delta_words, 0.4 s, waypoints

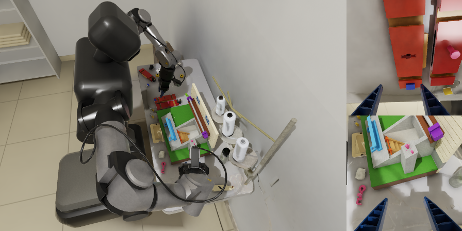R 88 892 385, 2 72 70, 100 -4 2, 52. L -90 1030 946, -24 97 -6, 20 -1 -98, 52. Camera 1085, 0 80 59, 100 0 0

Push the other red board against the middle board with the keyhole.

R right 0 tipaway 0 open 1 L left 31 up 6 away 83 cw 24 tipright 1 open 6
